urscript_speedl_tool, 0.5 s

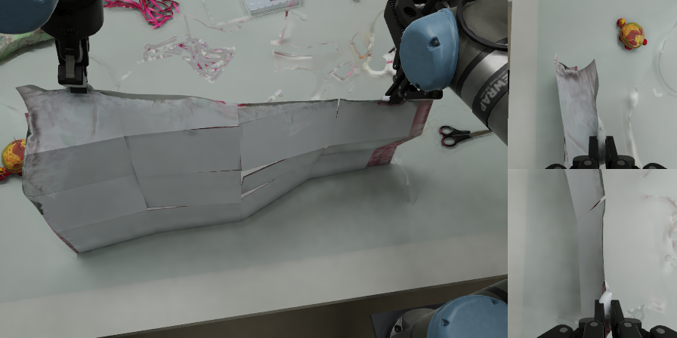R 238 604 454, -24 97 -4, -15 0 99, 9. L -239 484 385, -24 97 -4, -14 0 99, 9. Camera 856, 0 89 46, 100 0 0

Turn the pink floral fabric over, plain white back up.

speedl(in_tool([-0.002, 0.007, 0.003, 0.00, 0.00, 0.00]), a=5) # right
rq_move(255) # right
speedl(in_tool([0.000, 0.009, 0.001, 0.00, 0.00, 0.00]), a=5) # left
rq_move(254) # left
